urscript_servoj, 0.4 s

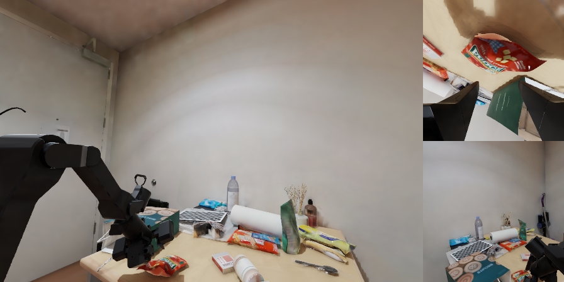R joints 17 106 61 -4 12 162, 455 100 73, 67 -2 -74, -37 86 -36, 57. Camera -38 -298 387, 92 37 10, 37 -93 3
servoj([0.2931, 1.8532, 1.0634, -0.0668, 0.2118, 2.8216])
rq_move(87)

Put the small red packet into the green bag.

servoj([0.2121, 1.7011, 0.8636, 0.0172, 0.0915, 2.0713])
rq_move(119)
